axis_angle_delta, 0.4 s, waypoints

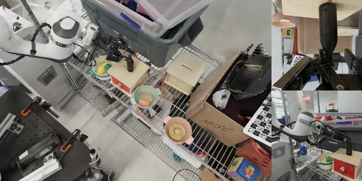R 748 -95 200, 32 -86 -40, 94 34 0, 42. Camera 365 -455 891, 34 30 -89, 64 -77 -1

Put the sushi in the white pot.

position: -0.2 -0.1 -0.1; rotation: 0.99 0.14 0.06 0.6; gripper: 4.2
